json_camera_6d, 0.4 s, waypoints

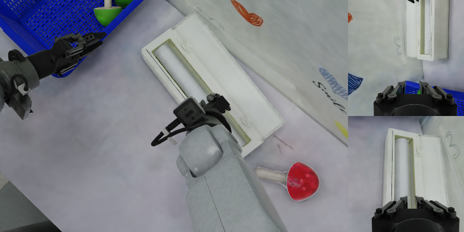R 73 -37 981, 5 -32 95, 75 -61 -24, 18. L -156 -160 926, 69 -44 57, -39 44 81, 31. Camera 1074, 0 -16 -99
{"right": {"position": [0.073, -0.037, 0.981], "rotation": [-0.660, -0.720, -0.213, 0.750, -0.615, -0.245], "gripper": 0.018}, "left": {"position": [-0.156, -0.160, 0.926], "rotation": [0.607, 0.784, -0.131, -0.393, 0.439, 0.808], "gripper": 0.031}}

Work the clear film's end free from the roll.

{"right": {"position": [0.073, -0.037, 0.981], "rotation": [-0.661, -0.720, -0.213, 0.749, -0.616, -0.244], "gripper": 0.017}, "left": {"position": [-0.162, -0.158, 0.924], "rotation": [0.607, 0.783, -0.134, -0.392, 0.441, 0.807], "gripper": 0.030}}
